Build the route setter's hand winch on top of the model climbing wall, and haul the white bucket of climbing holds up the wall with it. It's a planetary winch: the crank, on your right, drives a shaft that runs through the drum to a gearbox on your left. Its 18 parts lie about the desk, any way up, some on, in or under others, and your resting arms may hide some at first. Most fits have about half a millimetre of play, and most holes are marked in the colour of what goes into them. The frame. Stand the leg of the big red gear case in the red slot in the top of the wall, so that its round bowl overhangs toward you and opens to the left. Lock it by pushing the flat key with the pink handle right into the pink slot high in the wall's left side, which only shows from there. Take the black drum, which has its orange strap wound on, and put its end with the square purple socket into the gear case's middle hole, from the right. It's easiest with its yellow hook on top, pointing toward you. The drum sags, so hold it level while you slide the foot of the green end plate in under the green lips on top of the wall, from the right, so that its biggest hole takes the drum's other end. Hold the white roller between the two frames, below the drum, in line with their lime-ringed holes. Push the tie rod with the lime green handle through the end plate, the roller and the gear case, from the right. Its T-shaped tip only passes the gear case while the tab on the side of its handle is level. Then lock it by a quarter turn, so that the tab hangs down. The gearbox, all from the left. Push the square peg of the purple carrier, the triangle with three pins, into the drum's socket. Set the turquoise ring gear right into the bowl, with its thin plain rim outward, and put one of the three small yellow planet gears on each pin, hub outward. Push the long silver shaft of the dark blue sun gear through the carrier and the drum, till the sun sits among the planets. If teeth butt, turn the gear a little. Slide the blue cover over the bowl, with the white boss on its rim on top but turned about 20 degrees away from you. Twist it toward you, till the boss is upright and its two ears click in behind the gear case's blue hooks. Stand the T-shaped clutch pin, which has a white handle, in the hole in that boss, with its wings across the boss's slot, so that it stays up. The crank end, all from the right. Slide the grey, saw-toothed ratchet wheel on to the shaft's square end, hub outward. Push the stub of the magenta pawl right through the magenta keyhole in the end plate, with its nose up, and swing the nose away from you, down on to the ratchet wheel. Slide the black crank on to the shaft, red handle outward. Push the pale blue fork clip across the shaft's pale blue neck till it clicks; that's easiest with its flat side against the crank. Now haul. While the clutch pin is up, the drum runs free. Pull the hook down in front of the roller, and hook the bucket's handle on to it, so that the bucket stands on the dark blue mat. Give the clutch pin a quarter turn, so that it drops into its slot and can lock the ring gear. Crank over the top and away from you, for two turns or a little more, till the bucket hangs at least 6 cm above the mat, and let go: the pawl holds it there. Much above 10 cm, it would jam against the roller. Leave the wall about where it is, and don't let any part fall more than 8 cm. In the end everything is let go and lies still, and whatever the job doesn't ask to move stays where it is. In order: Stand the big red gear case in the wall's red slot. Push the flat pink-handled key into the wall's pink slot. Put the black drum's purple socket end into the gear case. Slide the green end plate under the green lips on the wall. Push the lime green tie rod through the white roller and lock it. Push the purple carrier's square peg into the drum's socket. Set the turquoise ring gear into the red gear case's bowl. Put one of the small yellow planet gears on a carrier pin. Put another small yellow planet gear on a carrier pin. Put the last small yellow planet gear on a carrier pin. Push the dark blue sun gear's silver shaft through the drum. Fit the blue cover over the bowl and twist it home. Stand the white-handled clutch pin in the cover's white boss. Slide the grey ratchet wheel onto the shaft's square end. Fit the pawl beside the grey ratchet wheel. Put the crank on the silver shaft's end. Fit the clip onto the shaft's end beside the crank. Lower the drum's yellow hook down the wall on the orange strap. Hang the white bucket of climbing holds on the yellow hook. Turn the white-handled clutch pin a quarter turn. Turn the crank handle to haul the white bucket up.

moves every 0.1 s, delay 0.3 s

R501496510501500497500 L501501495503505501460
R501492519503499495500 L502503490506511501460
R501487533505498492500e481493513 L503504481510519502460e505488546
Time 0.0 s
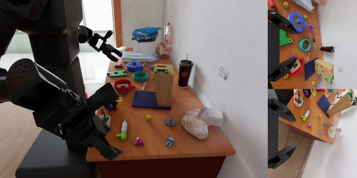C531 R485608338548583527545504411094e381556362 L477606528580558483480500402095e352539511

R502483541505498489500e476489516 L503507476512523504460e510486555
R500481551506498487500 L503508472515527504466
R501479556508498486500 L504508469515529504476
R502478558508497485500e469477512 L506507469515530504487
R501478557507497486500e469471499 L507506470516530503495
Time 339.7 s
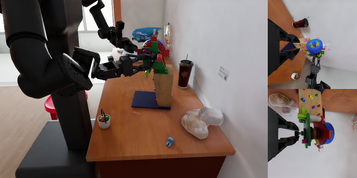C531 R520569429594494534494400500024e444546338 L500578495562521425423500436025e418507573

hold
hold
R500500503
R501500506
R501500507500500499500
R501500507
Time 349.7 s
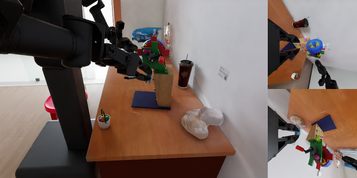C531 R515573403566555552526419552014e430501310 L500578495562521425423500436025e418507573

R512485532523494491500
R511491523517496494500
R509495516511497495500
R506498507505498497500
R502501502
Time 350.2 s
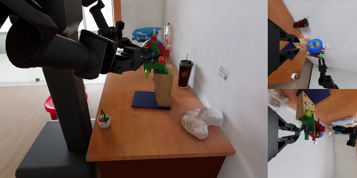C531 R518557424564505577502400505013e439508314 L500578495562521425423500436025e418507573

hold
hold
hold
R501502500
R501504501501501500500
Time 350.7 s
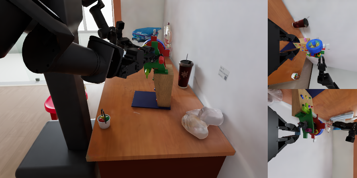C531 R520557426563501578500400501013e443511316 L500578495562521425423500436025e418507573

R501506501
R500507501
R501507501
R501506503
R500507501
R499509501
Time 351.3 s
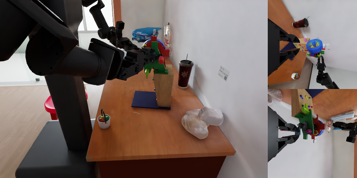C531 R520559426563500578500400500013e445512317 L500578495562521425423500436025e418507573

R499506501
R499503501
R499502501
R499502501
R499502501
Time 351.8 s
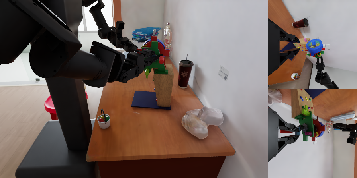C531 R521561426563499577499400500014e446514317 L500578495562521425423500436025e418507573

R499502501
R499502501
R499502501
R499502501
R499502501
R499502501
R499502501
R499502501
R499505501
R499508501
R499510501
R498512501
R498512501498500503500
R498511501498500503500
R498511500498500503500
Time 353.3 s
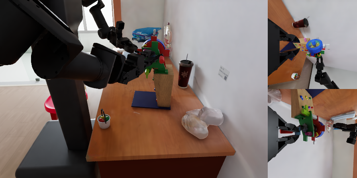C531 R521561426563497577498400498013e446514318 L500578495562521425423500436025e418507573

R498511500498500503500
R498511500498500503500
R498511500498500503500
R498511500498500503500
R498511501498500503500
R498511500498500503500
R498511500498500503500
R498511500498500503500
R498511500498500503500
R498511500498500503500
R498503501498500503500
R498496501498500504500
R499495500500499502500
R501495500501497499500
R501499500
R501499501
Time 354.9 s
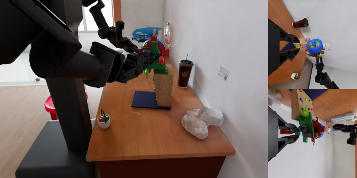C531 R520562426563501578501400500013e445514317 L500578495562521425423500436025e418507573

hold
R500499500500502500500
R500499500500503500500
R498500501500504500500
R499501500500504500500
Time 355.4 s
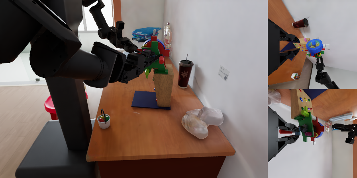C531 R520562426562500578501400500013e445513317 L500578495562521425423500436025e418507573

R498501500
R500501500
R501501500500499500500
R501501500500498500500
R502500500500497500500
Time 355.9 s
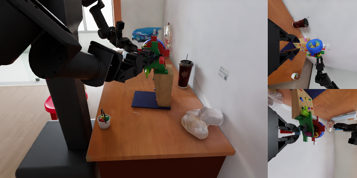C531 R520562426565500576501400500013e445514317 L500578495562521425423500436025e418507573

R501500501500496500500
R501500501500497500500
hold
R500501500
R500501500500502500500
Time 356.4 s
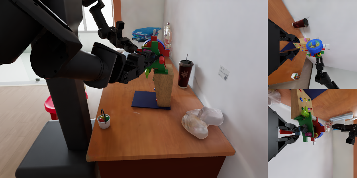C531 R520562426562500579501400500013e446514317 L500578495562521425423500436025e418507573

R499502500500503500500
R499502500
R499502500
hold
hold
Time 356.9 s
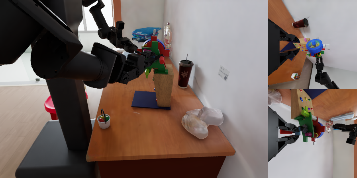C531 R521562426563500578500400500013e446514318 L500578495562521425423500436025e418507573

hold
hold
hold
hold
hold
hold
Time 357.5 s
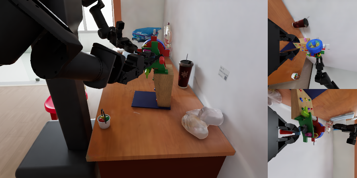C531 R520563426563500578501400500013e446514318 L500578495562521425423500436025e418507573

hold
R500500501
R500500501500498499500
R500501501
R500500501501498499500
R500500501501499499500
R500500501500501500500
R499501500500503500500
R498501500500504500500
R499501500500503500500
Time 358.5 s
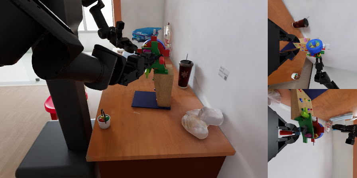C531 R520564426562500578500400499013e446515318 L500578495562521425423500436025e418507573

R500501500500502500500
R500502500
R500502500
R500502500500498500500
R500502501500496500500
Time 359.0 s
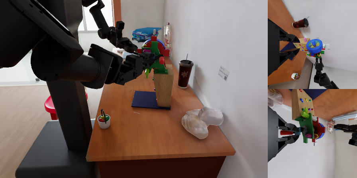C531 R520564426566500575500400499013e446516318 L500578495562521425423500436025e418507573

R501502500
hold
hold
hold
hold
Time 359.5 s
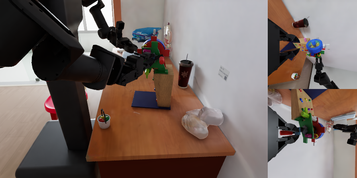C531 R520564426564499577500400499013e446515318 L500578495562521425423500436025e418507573

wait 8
R500502500500500500514
R500502500500500500508
R500501500500500500505
hold
hold
hold
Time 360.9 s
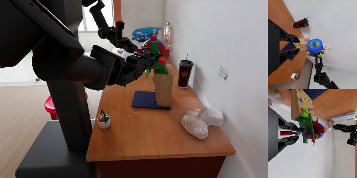C531 R520564426564499577500400499021e446515318 L500578495562521425423500436025e417507573

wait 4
R497500492 L501494496502505499494
R493500484 L502487492505510497494
R486502474504501505500 L507475488509516493495
R480503471509503510500 L507470485512520491500
R478506478515506517500 L510464483514523489500
R477508488519507522500 L510464481515525489500
R477508494521507524500 L512464480516526488500
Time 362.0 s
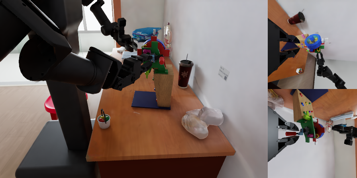C531 R516565419565499576505400495021e441513316 L500573490548527416412509453020e417505573

R479508496521507524500 L511466478516527488500
R480508497521507523500 L511469478515527488500
R480508497521508523500 L511472480515526488500
R480509497521508524500 L511476480516526489500
R479509497521508524500 L511477480516526489500
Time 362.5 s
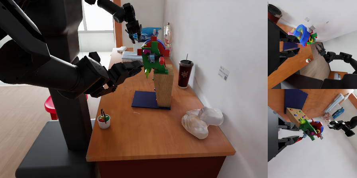C531 R506570413574503567541418459021e435511313 L503558480511546412405532504020e427501572

R480509497521508524500 L511480480516527489500
R480509497521508524500 L510482480516527489500
R481508498519507522500 L510485479515526489500
R482508499517506520500 L511487479515526489500
R487505499512504514500 L511490480516526489500e544479455
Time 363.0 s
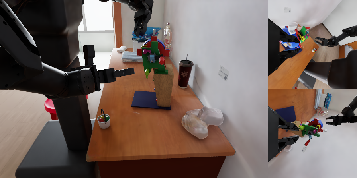C531 R496575411580513559559464427021e433513313 L506548469481571432428537559020e451497562

R491504500508503510500 L510492479516527489500e540478451
R496501499504502505500 L510496481517527490500
R498499500 L510498481516526490500
L509500482514523491500
L508500484513520492500
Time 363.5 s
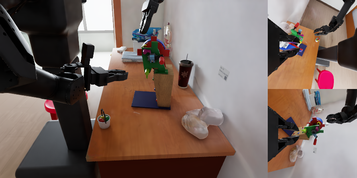C531 R490578410580522556557498418021e431515313 L510544459471590469474524593020e473488541

L507500488509515494500e510482462
L505500491506511495500e505480471
L505499500505504497500
L502499500
L502500501
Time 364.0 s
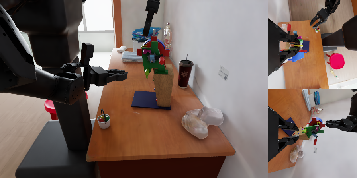C531 R489578411580522556557499418021e430515313 L513544451479598501514502599020e484482517

hold
hold
hold
L499507501
L498514501
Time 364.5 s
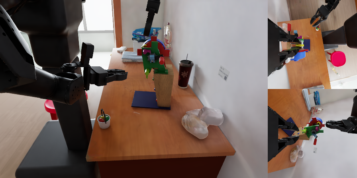C531 R489578411580522556557499418021e430514313 L514544450479598503514500599020e484480514

L496520501500500499500
L495523502e499501504
L495520501e500501502
L497516503
L497514500
L497516501
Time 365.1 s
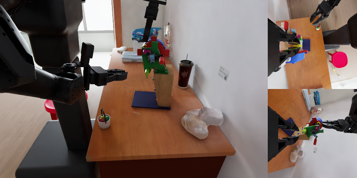C531 R489578411580522556557499418021e430514313 L512552450481598502514501599020e484482515

L497514501
L497512501
L498507501
L499504501
hold
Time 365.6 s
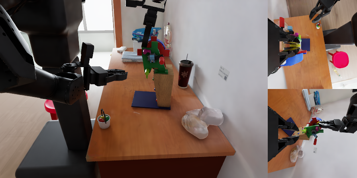C531 R489578411580522556557499418021e430514313 L511559451481598503514500599020e485484516

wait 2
L500501501499500500494
L500501501499500500494
L500500501500501500489
L499500500500501500490
L500500500500500500492
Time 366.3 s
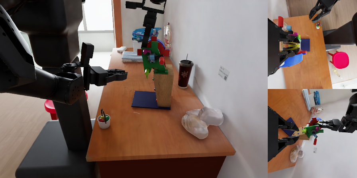C531 R489578411580522556557499418021e430514313 L511560451481598502514501599016e485484516

L500500500500500500493
L500500500500500500495
L500500500500500500495
L500500500500500500504
hold
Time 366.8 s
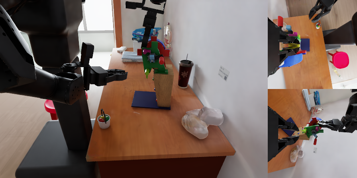C531 R489578411580522556557499418021e430514313 L511560451480598502514501599011e485484516

hold
hold
L495504501499500493500
L489509501499499486500
L481511502498500481500
L475514502498501478500
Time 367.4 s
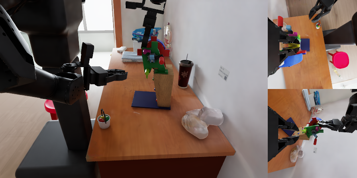C531 R489578411580522556557499418021e430514313 L511561451485599501514501599012e483484519

L473518503498501478500
L473521502498502479500
L480526502497502481500
L483530502498502483500
L486532502498501484500
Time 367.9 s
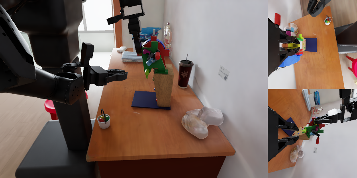C531 R489578411580522556557499418021e430514313 L505568451528596498511499599012e478482532

L486535502499501486500
L487537503499501488500
L489538503499501488500
L491538502499501488500
L493538502500500489500e505539478
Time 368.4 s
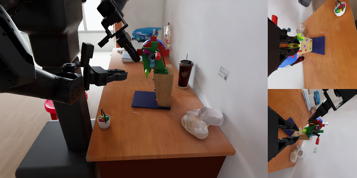C531 R489578411580522556557499418021e430514313 L504579451557582493512500599012e479492532

L495537502500500488500e501541479
L497536502500501487500
L500536502500501487500
L502536501499500487500
L504534500499500486500e479550496
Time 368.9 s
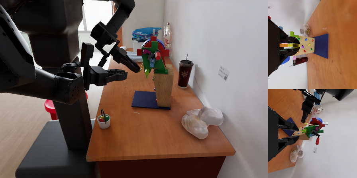C531 R489578411580522556557499418021e430514313 L505593451578562490512501599012e480511524

L505533501499500486500e473550499
L506531501499499487500
L508528500499500487500
L507522500500500490500e475532497
L505517500500500493500e476526502
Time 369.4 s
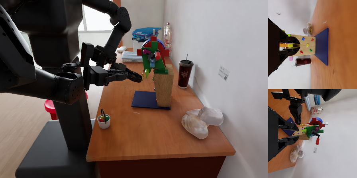C531 R489578411580522556557499418021e430514313 L509606450592537488513501599012e472534520

L502510501
L499505501
hold
hold
hold
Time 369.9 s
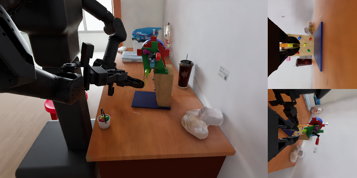C531 R489578411580522556557499418021e430514313 L512614450596523488513500599012e463546518

L500501500500500501516
L500501500500500501516
L500500500500500500513
L500500500500500500505
hold
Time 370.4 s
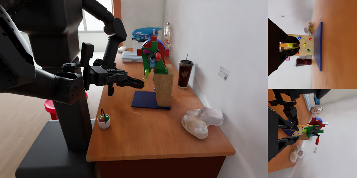C531 R489578411580522556557499418021e430514313 L512614450596524488513500599018e463546518

hold
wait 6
R495509496499495501540 L491497501
R489517491497490502540 L482495502
R484530481494484503540 L474491507493499504500
R479537477493479503534 L471488512486497508500e482503532
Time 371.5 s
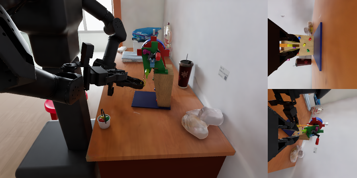C531 R489578411579522557559500419025e430514313 L511614450596524488513500599026e463546519

R476545470491476504523 L479487516478495513500e477500540
R473548469490473505513 L488486518472493517500
R475549467490473504505 L496484518471492517500
R475549469490473504500 L499485517471493516500
R477544473491476504500 L500485517471493515500
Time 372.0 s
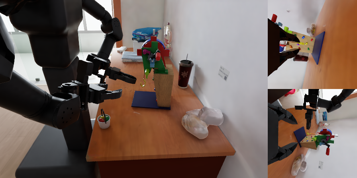C531 R476596402551534579585497447080e428510311 L501609456593534485506525597026e457545530

R481538475493479503500 L499485518471493516500
R486528482495485502500 L499485517471493516500e477475542
R491521486495489501500 L499483518471492516500e460472551
R495510493498494501500 L499481518469491517500
R501503498 L500478516467492517500e452461544
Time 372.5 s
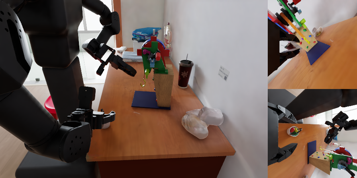C531 R463617389510548587599500489082e433516314 L500603465582550474480569570026e452536546

L502476517467491516500e452457538
L505474518467491516500e456457530
L507475519468491515500e463461521
L509478522471491514500
L508483522473492514500
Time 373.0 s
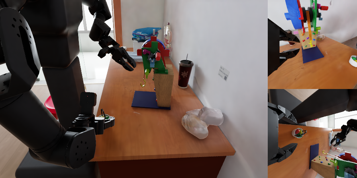C531 R462621386503551586600500496082e435519315 L498596474568556452445582516026e430518567

L507484523473492514500
L506486523473492515500
L505487523473492516500
L503488522473492516500
L501491522473492516500
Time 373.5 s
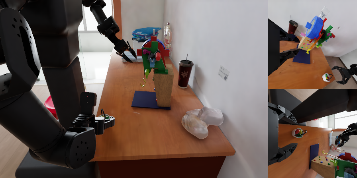C531 R462621386503551586600501496082e435519316 L499587482562544435426561471026e418507573

L499494520475493515500
L498495516478494514500
L498496510484496510500
L498498507489498507500
L498501502494499504500
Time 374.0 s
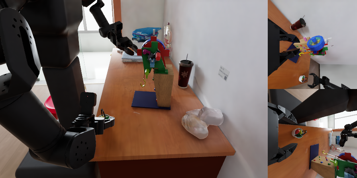C531 R461621386503551586600501496082e435519316 L501578493562525426422511438026e417507573

L498503500
L498502498
hold
L499502499
hold
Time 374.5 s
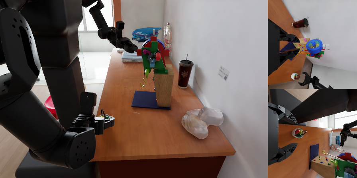C531 R461621386503551586600501496082e435519316 L500578494563521425423500436026e417508572

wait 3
R500505506
R500510511
R500514515
R500516515
R501514514
R501511511
R502510509
R501511509
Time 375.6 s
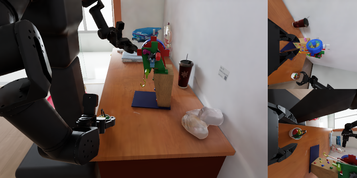C531 R461627393503550586600501496082e438524318 L500578494563521425423500436026e417508572

R502510508
R501509507
R502505503
R501502501
R502501499
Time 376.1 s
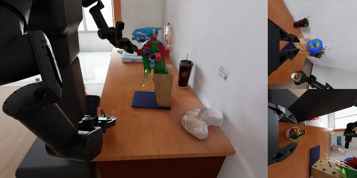C531 R461632398503550586600501496082e440529321 L500578494563521425423500436026e417508572

hold
hold
R501500499500500499460
R501500499500500499460
R500500500500500500460
R500500500500500500460
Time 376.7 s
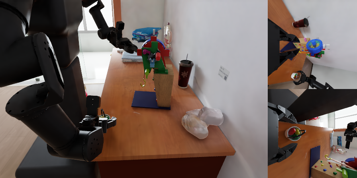C531 R461632398503550586600501496080e440529322 L500578494563521425423500436026e417508572

R500500500500500500460
R500500500500500500460
R500500501
R500500500
hold
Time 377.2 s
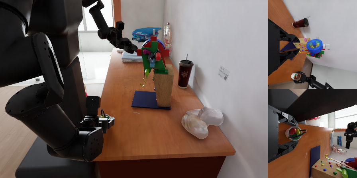C531 R461633398503551586600500496062e440529322 L500578494563521425423500436026e417508572

hold
R500491500
R500483500
R507473509501502500490
R512469518501505500490
R524476535501509499490
R534485547501513499490
R536491554502514499490
R535496554502514499490
